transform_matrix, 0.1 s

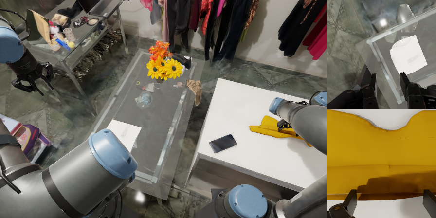R 367 -681 110, 1 0 -100, -32 -95 0, 88. L 357 457 503, -1 -1 -100, 76 -65 0, 36. Camera -95 -11 1031, 56 2 -83, 1 -100 -2
right matrix: 0.949 -0.315 0.006 0.367 -0.315 -0.949 -0.003 -0.681 0.007 0.001 -1.000 0.110; gripper: 0.088
left matrix: 0.646 0.764 -0.006 0.357 0.763 -0.646 -0.007 0.457 -0.009 0.000 -1.000 0.503; gripper: 0.036

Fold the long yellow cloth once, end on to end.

right matrix: 0.950 -0.313 0.005 0.367 -0.313 -0.950 -0.002 -0.681 0.005 0.001 -1.000 0.106
left matrix: 0.646 0.764 -0.005 0.357 0.763 -0.646 -0.007 0.457 -0.008 0.001 -1.000 0.504; gripper: 0.035
